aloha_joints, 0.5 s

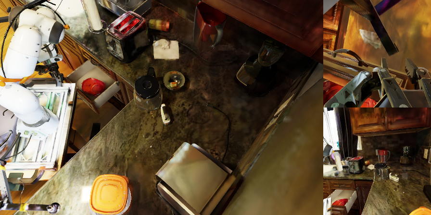R joints 63 57 31 -120 -50 129 76, -58 376 132, 14 -46 -88, -82 45 -37, 33. Camera 635 -477 1446, 1 45 -90, 100 -2 0
[1.094, 0.999, 0.535, -2.092, -0.878, 2.258, 1.325, 0.37]

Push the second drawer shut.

[1.072, 1.004, 0.540, -2.055, -0.872, 2.230, 1.287, 0.37]
